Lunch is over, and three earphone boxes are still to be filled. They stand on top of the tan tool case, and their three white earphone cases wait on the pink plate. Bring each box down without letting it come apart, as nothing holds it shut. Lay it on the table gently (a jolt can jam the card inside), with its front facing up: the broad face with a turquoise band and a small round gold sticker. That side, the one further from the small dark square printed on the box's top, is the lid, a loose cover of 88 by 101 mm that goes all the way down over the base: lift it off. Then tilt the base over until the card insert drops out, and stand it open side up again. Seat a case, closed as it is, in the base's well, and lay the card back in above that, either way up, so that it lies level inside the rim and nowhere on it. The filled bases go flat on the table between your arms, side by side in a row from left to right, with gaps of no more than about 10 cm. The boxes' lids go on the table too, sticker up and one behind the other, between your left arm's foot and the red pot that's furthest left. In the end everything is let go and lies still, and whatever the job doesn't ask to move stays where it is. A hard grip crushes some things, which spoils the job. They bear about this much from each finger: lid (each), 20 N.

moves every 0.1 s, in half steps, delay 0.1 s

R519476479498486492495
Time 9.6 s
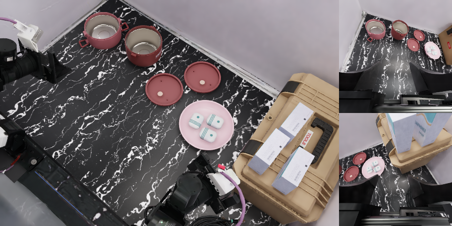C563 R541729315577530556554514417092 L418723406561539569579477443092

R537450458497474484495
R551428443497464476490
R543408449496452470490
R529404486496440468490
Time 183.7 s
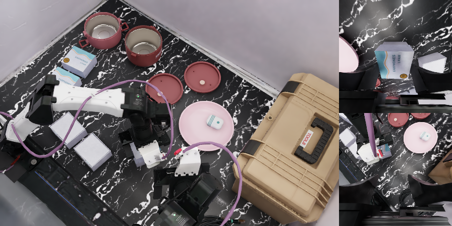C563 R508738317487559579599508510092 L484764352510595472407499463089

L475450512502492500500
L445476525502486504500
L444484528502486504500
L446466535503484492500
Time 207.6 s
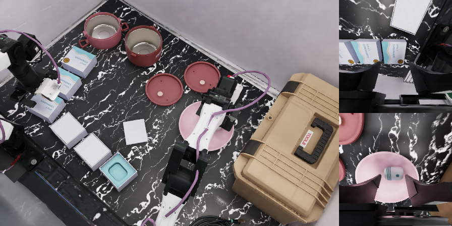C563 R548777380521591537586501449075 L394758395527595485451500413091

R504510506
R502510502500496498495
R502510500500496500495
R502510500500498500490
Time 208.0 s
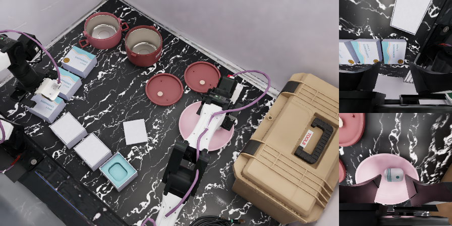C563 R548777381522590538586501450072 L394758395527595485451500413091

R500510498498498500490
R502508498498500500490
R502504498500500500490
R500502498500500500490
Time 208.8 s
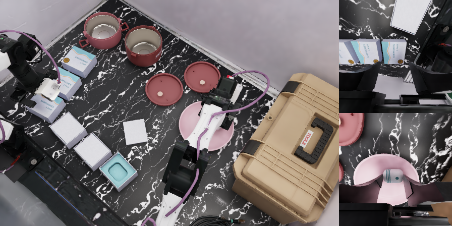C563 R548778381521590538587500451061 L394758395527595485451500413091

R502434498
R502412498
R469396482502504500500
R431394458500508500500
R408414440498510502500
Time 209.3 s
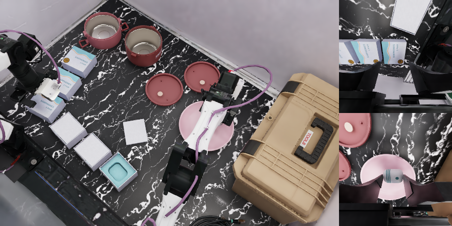C563 R548772380521590538587500451061 L394758395527595485451500413091

R402410444502510500500
R411416461510510495500
R424436463510514493500
R431454460508516494500
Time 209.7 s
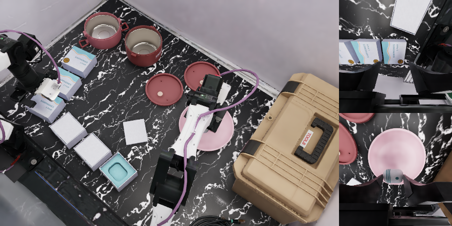C563 R533766371519592534587500450061 L394758395527595485451500413091

R434458464510516493500
R432454470514516493500
R432450472516516493500
R432448472515516491500
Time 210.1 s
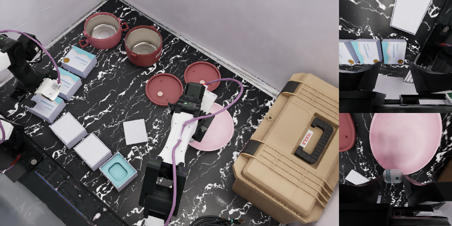C563 R521767363520593531585499448061 L394758395527595485451500413091

R434450472515516491500
R434456470514516493500
R434460468514518493500
R434462466512518493500
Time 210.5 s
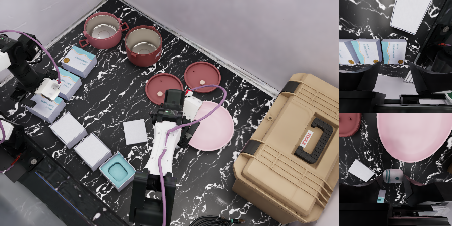C563 R508765357522592531584499446061 L394758395527595485451500413091

R434464466512518493500
R434464464512518493500
R435466460512520493500
R437468458510520493500
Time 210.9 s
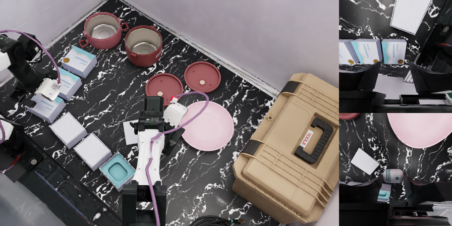C563 R496765352523592532583499444061 L394758395527595485451500413091

R437470456508520496500
R439472452506520496500
R439474448506520494500
R442476445504520494500
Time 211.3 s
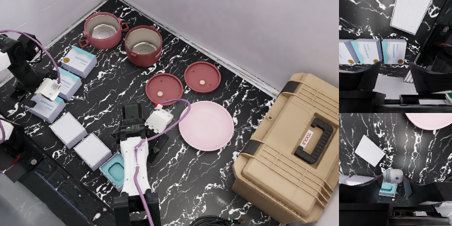C563 R484764347524591533581500441061 L394758395527595485451500413091

R445478447504520494500
R453484449504520494500
R461488452503520492500
R469488456503518492500
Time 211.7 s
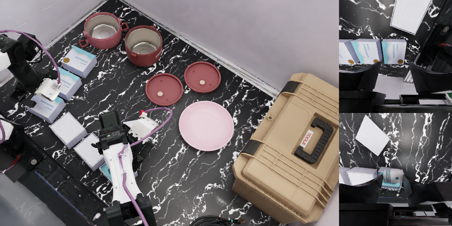C563 R472765340525591532579500439061 L394758395527595485451500413091

R486482469505516492500
R494482474506516494500
R498482476505514492500
R497482476505512492500
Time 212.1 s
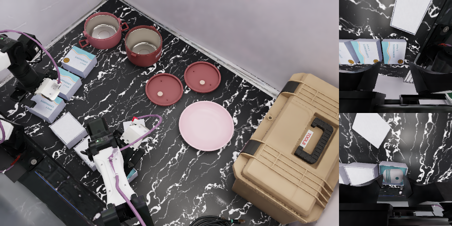C563 R467766337527591531577499436061 L394758395527595485451500413091

R497482476505510492500
R501484478503510492500
R503484480503510492500
R503482482503510492500
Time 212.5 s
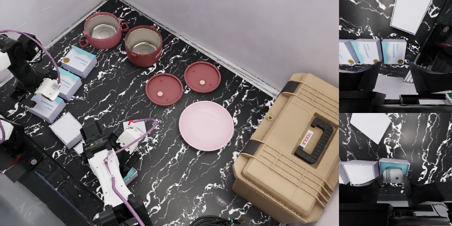C563 R463767335527591531576500435061 L394758395527595485451500413091

R503484482503508492500
R509484483503508492500
R513484485503508490500
R517482487503508490500
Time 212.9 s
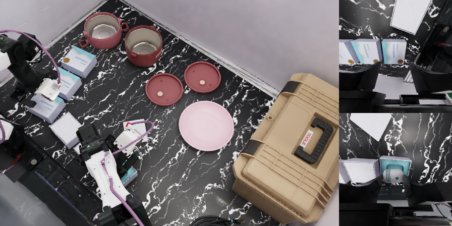C563 R461768334527591531575501434061 L394758395527595485451500413091

R517480489503506490500
R517480489503506490500
R517480489501506490500
R515480491501504492500
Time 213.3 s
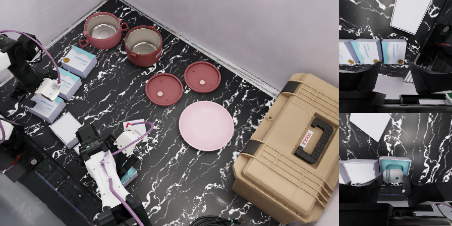C563 R462768334529591531574500433061 L394758395527595485451500413091

R512482495502502496500
R506484500
R500490504
R496496506
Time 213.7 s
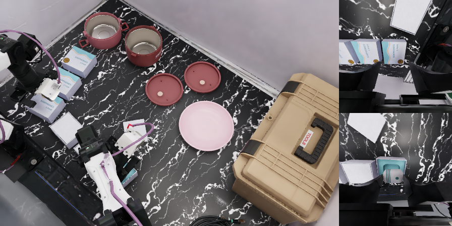C563 R464766332532590531573498432061 L394758395527595485451500413091

R496498506
R496498506
R494498506
R496498506
R496498506
R496500504
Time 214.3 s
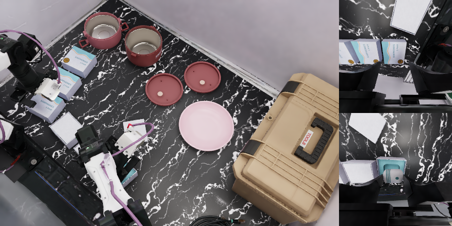C563 R464765332532589532573498432061 L394758395527595485451500413091

hold
R498504498
R500504498
R500504498
R500504498
R500504498
R500504498
R500504498
R498510500500504500500
R496516504500508500500
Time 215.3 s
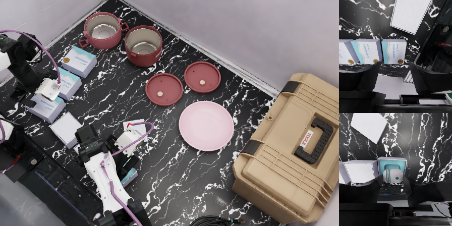C563 R463765333532589532573499432061 L394758395527595485451500413091

R496520506500510500500
R497520508502512500500
R497520510504512502500
R497518510506508502500
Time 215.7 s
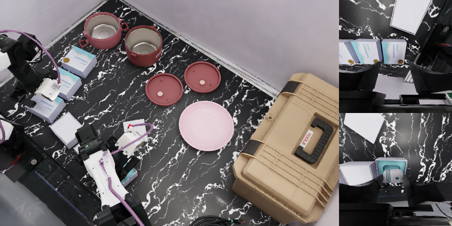C563 R463768332533590529571496430061 L394758395527595485451500413091

R497520510506506502500
R499522508506504502500
R500524504504504500500
R502528500
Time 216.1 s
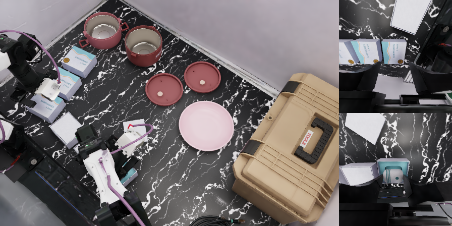C563 R463769334533590530570498428061 L394758395527595485451500413091

R504528498
R504526496
R504522496
R504518496
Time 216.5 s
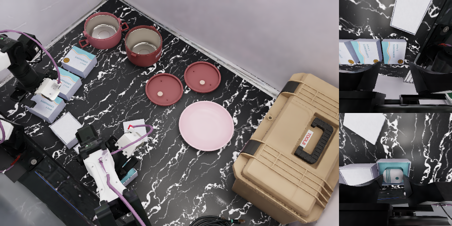C563 R462771334533590530569498428061 L394758395527595485451500413091

R504516496
R506516496
R506516494
R504512496
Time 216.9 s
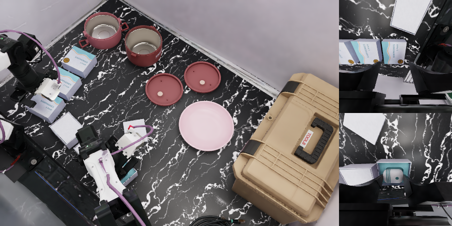C563 R463772334533590530569499428061 L394758395527595485451500413091

R502506498
hold
hold
hold
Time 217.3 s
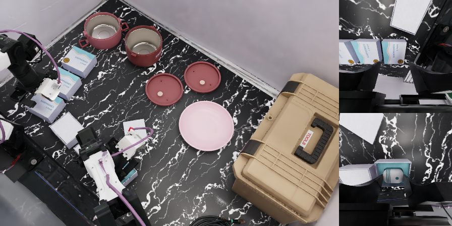C563 R463773334533590530569499427061 L394758395527595485451500413091

hold
hold
hold
hold
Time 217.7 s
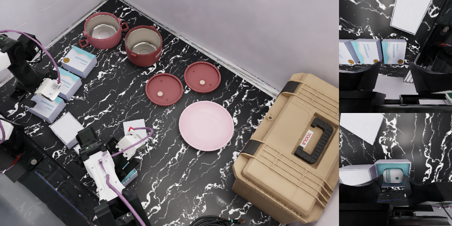C563 R463773334534589530568499427061 L394758395527595485451500413091

R502500500500500500514
R502500500500500500505
hold
R500500500500500500495
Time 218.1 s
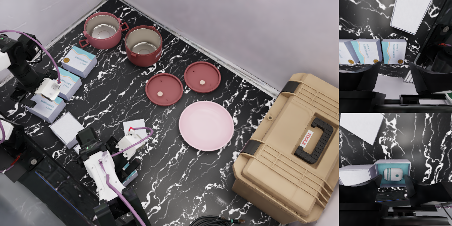C563 R463773334534589530568498427068 L394758395527595485451500413091

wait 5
R500486500
R500472500
R500442500
R498412502
R496400506
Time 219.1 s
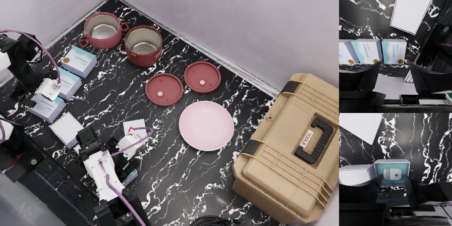C563 R463771334535589529568497427066 L394758395527595485451500413091

R522400497
R549412481
R566416474
R557432480
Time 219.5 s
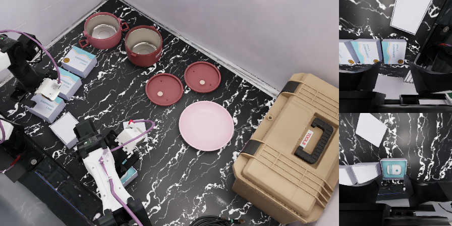C563 R465760334534589531568500427066 L394758395527595485451500413091

R557436480500492500527
R559440478504484498527
R561442480506484498519
R566450474508478496500
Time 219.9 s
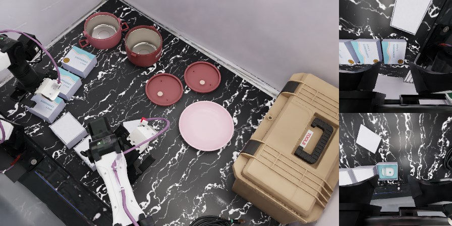C563 R475751332535588533568500427091 L394758395527595485451500413091

R568466468507472492500
R574478467509464489500 L528502492500508500500
R575476475517460489500 L555504483500518500500
R573470483523456489500 L581504477500524500500
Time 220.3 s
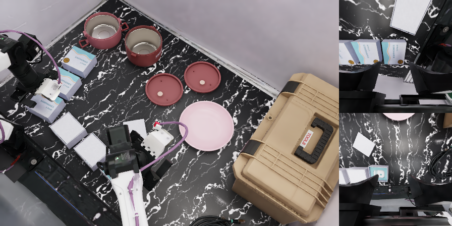C563 R487747326536585539574499433092 L395759394526595484449500414091

R568470492525452488500 L589504480500522500500
R566470496525450488500 L589502486502518498500
R564470500525446488500 L594500490504516496500
R562468502527444486500 L595498488504518494500
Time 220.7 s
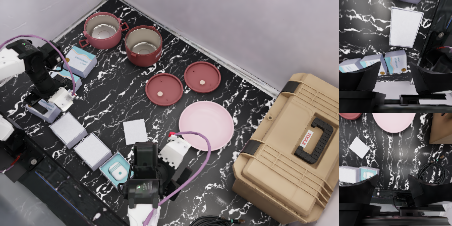C563 R501744320535578552582501443092 L407760389521595478435496424091

R560466504529442486500 L597498488504518494500
R557464508531438484500 L599500488504520494500
R555462511533436482500 L599500486501520492500
R529466520527444486500 L599500484501520492500
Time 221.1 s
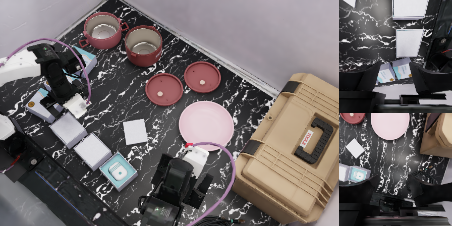C563 R515743315531572562589501455092 L421761386517595475426496433091

R502468530523452489500 L599498482501522492500
R480470535519460491500 L601498480501522492500
R480474533516470495500 L603498480499524492500
R486476527514480495500 L601500478499524492500
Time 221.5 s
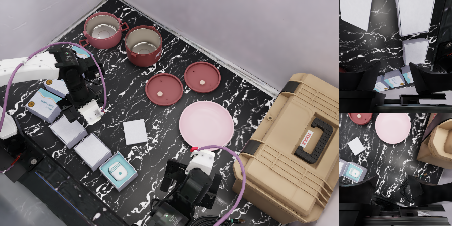C563 R519741314524568570594500467092 L435762382514595473417497444091

R490478525514484497500 L599500478499524492500
R491480521512486497500 L597502474498526492500
R493484514510490499500 L595502474498526492500
R497490508506494500500 L592508472498528494500
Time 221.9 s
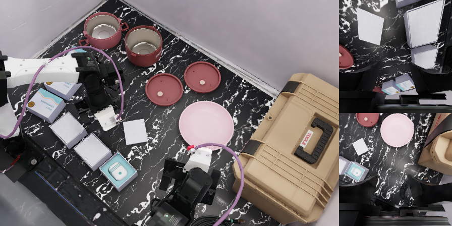C563 R518740317520564574597500474092 L449763379512595472411497454091

R498494504 L588514470496530494500
L559510474496524496500
L551514477496522496500
R502500496 L543514479496522498500
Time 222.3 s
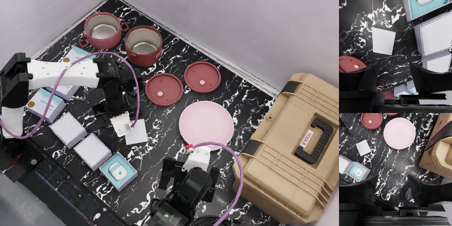C563 R517739318518562576597501477092 L462766376509595471406498465091

R502500498 L551514479496522496500
L539512480496518498500
L529510480496516498500
L525504482496514498500
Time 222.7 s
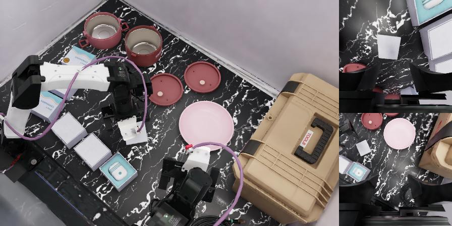C563 R517739318518562576597501477092 L468769375507595470404498472091

L527504482496514496500
L523506483496512498500
L519506483496512498500
L519504483496512498500
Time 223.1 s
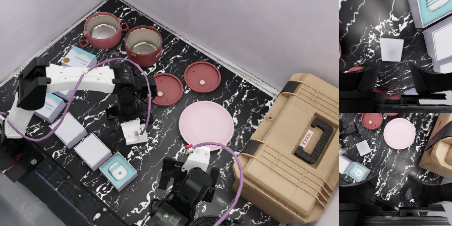C563 R517739318518562576597501477092 L472771374506595469403499476091

L519504485496512498500
L519504483496512498500
L513502485496510500500
L509500485496508500500
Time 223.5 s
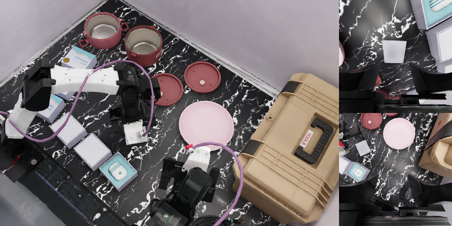C563 R517739318518562576597500476092 L474772373506595469402499480091

L505498488496506498500
L501496488496504498500
L501496488
L501496488
L501496490
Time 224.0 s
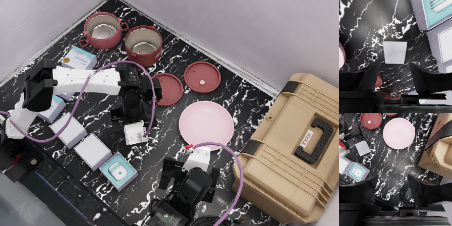C563 R517739318519562576597500476092 L475772373505595469402499481091

L501498492
L500498496
hold
hold
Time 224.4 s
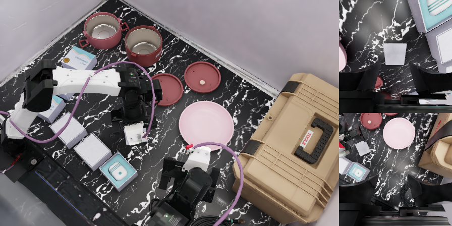C563 R517739318519563576597501476092 L475772371505594467402499482091

hold
L498514500
L498530498
L498546498
L502558500
L508542501
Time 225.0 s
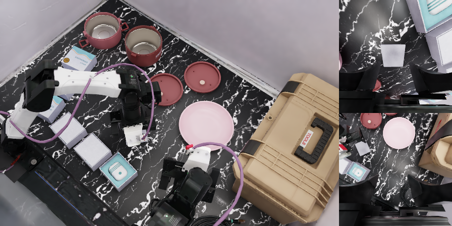C563 R517739318518563576597501476092 L474775371503594467402497483091

L512530503
L510526501
L506530502
L502536502
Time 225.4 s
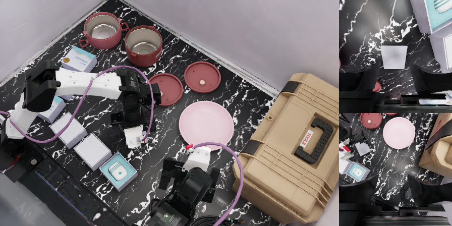C563 R517739318518563576597501476092 L474778371505594467402499483091

L502538500
L502534502
L502528500
L502522502
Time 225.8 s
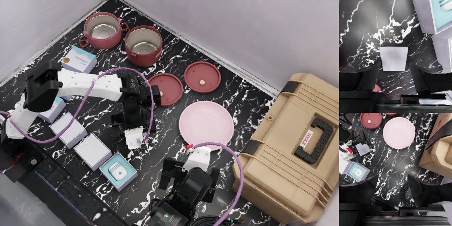C563 R517739318518563576597501476092 L474780371505594467402499482091

L502520500
L500518500500498502495
L500518500500498502495
L500516500500498502490
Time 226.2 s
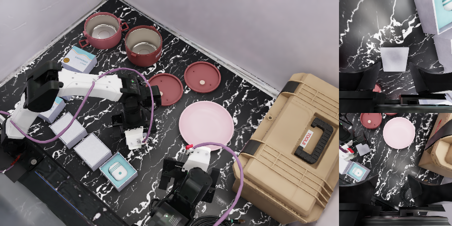C563 R517739318518563576597501476092 L475781371506594467402500482089

L500512500500498502490
L498508500500498502490
L498508500500498502490
L498508500500498502490
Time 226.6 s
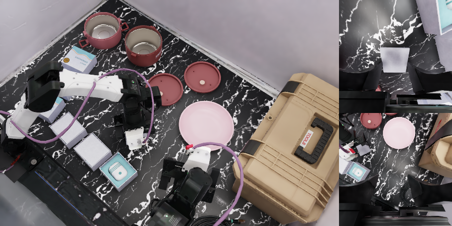C563 R517739318518563576597501476092 L475782371506594467402500482077

L498508500500498502495
L498508500500498502495
L496492500500498502495
L496474500500498502505
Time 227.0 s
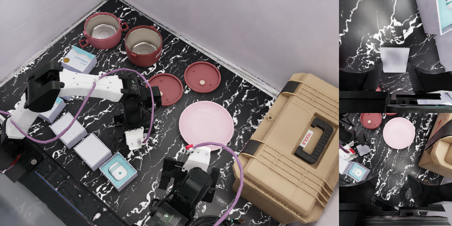C563 R517739318518563576597501476092 L475782371506594467402500482076

L498458500
L498442500
L491408483500484500500
L482382465502468500500
L469386446502460500500
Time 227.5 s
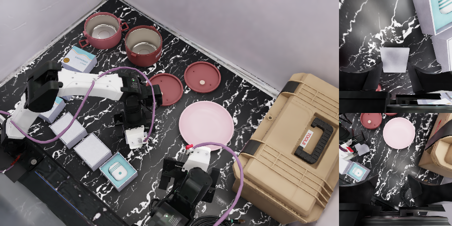C563 R517739318518563576597501476092 L475778370505594467402498480077

L466386438502456496500
L460416436502456494500
L456452439502454498500
L462474438504456496500
